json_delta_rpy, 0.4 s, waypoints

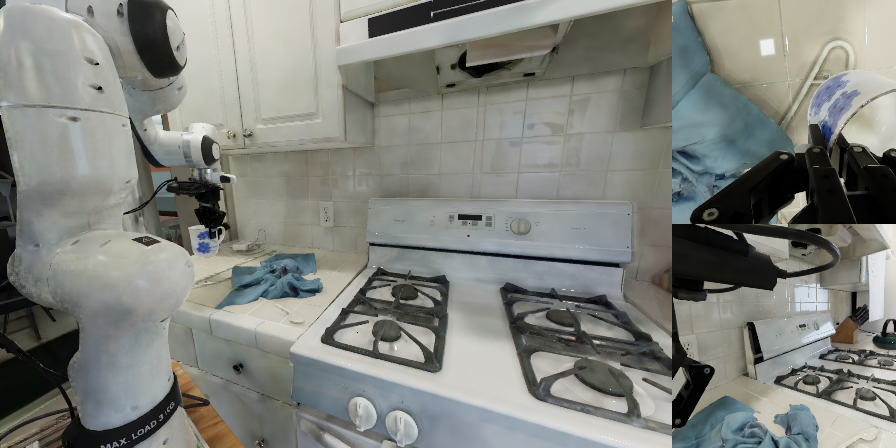R 327 441 175, -4 5 -100, -20 98 6, 5. Camera -41 -458 396, 72 66 -22, 67 -74 -4

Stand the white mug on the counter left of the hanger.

{"arm": {"position": {"x": -19.5, "y": 124.8, "z": -48.9}, "rotation": {"roll": 1.4, "pitch": -1.5, "yaw": 1.2}, "grip": 0.01}}
